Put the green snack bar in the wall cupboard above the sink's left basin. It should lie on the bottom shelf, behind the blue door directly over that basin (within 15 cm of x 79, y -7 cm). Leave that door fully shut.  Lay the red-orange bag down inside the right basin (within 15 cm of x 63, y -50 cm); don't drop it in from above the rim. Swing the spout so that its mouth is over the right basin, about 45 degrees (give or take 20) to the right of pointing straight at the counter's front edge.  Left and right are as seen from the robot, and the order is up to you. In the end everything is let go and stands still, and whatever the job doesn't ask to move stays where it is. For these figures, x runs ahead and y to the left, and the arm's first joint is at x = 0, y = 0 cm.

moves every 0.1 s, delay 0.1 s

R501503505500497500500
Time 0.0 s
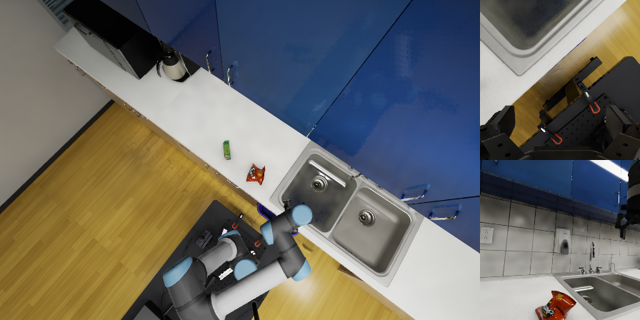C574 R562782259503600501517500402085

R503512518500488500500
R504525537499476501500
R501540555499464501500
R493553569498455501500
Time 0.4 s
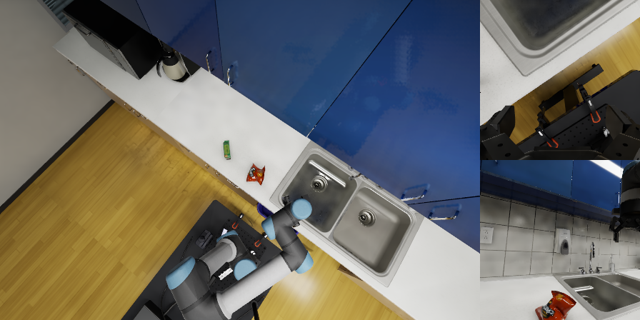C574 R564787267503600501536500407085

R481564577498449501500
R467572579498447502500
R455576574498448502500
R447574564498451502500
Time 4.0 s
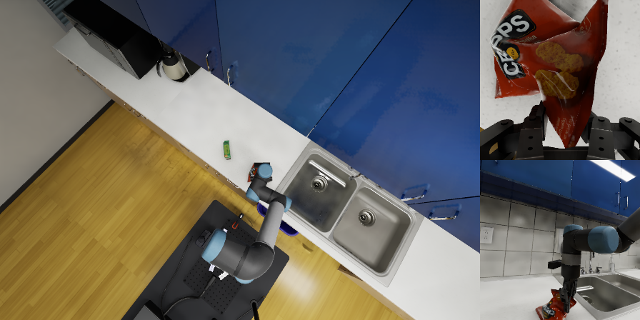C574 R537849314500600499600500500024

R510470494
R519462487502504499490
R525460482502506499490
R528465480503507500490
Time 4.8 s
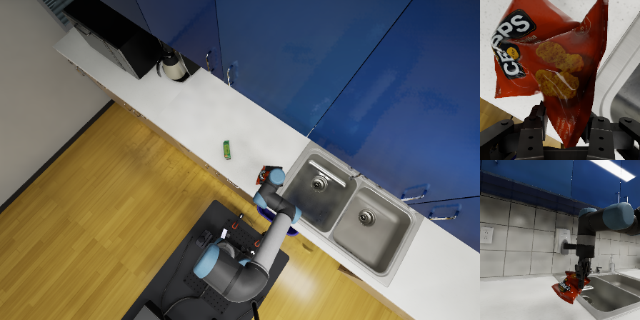C574 R549830304500600502600500491024

R500498501
R501498501
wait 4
R507499501501502500490
R526499502501506500490
R556500501501512500490
R587502498500517500490
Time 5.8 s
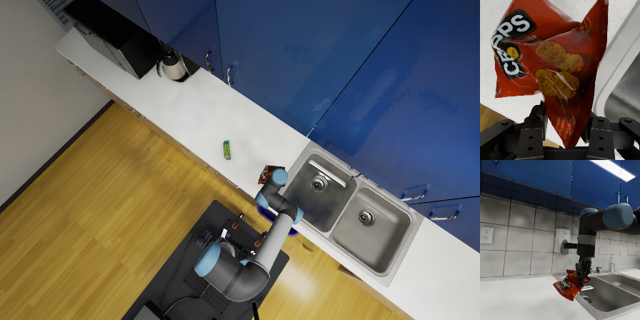C574 R554830305501600503599500487024

R612503488500522500490
R631505475501526500490
R644508456501530500490
R595508466501520500490
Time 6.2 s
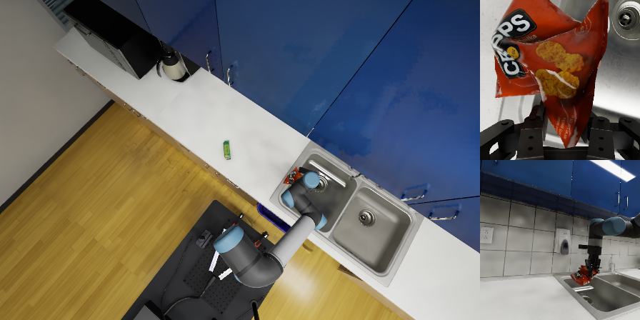C574 R595830299502600503591500459024

R596510453500520500490
R606513434500522500490
R593511441500520500490
R583512432501519500490
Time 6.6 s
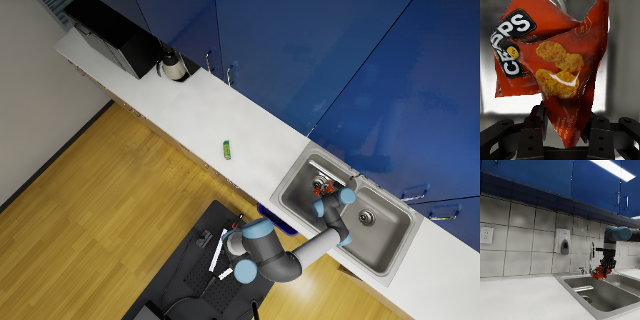C574 R634833279503600503576500435024

R583514419501521500490
R573513428500518500490
R558513431500516500490
R550514430500514500490
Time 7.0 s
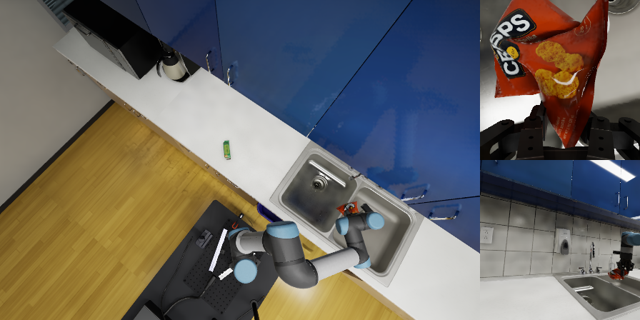C574 R660837254504600503560500420024

R557515417501517500490
R533511447500510500490
R514506476500505500490
R503504494
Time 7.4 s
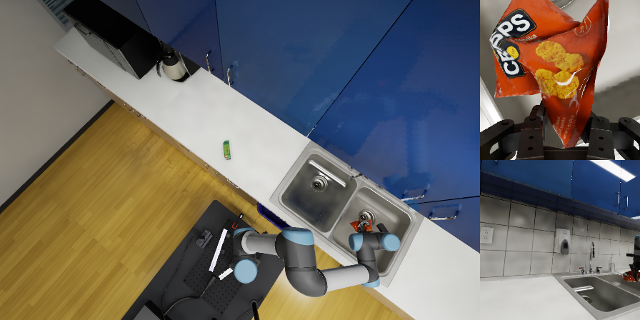C574 R676840231505600503547500412023

R500503499
R500503499
R500503499
R500503499
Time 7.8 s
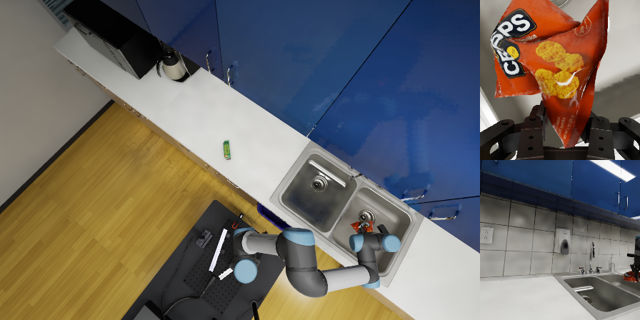C574 R676841230505600503546500411023

hold
hold
R505511498
R517538494499500502490
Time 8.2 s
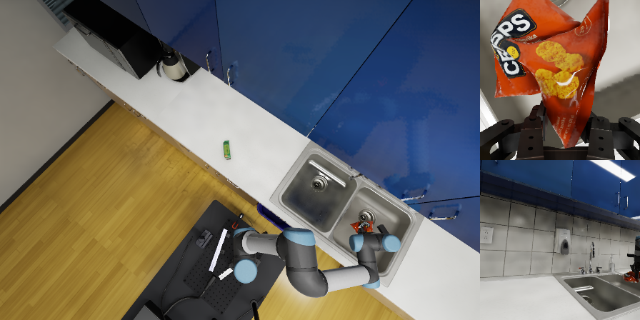C574 R676841230505600503546500411023

R530572488498500503490
R535596484498500504490
R529596484498500504490
R519570488499500503490
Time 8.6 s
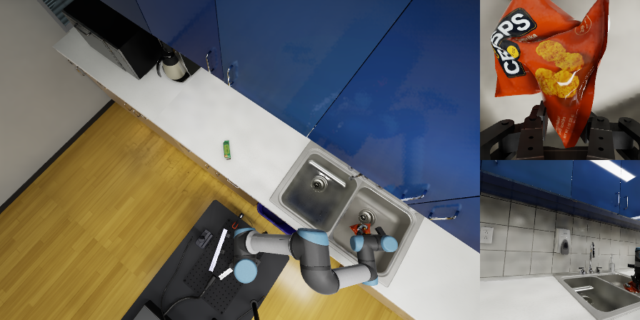C574 R686867226501600501546500411023

R508533494
R503508498
hold
hold
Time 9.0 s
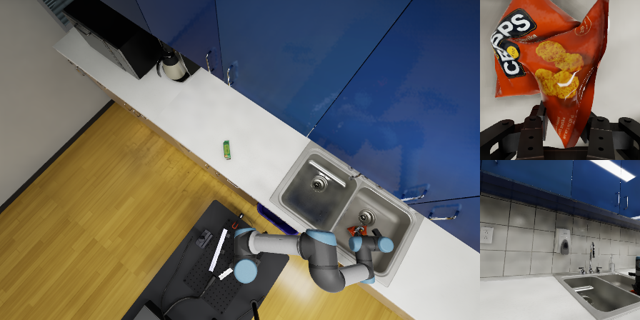C574 R689880224499600500546501411023

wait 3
R501499500499500500540
R501499500499500500540
R500500500499500500540
R499500501500500500535
